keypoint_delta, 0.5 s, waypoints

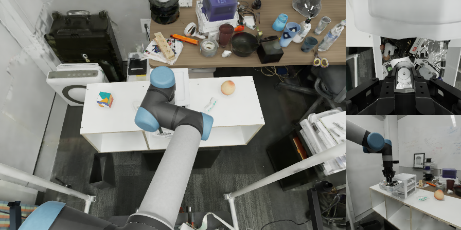R -33 833 401, 0 100 -1, 100 0 7, 22. Camera 1303, 0 89 45, 100 0 0

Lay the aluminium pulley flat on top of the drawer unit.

R499452500523500503478500500
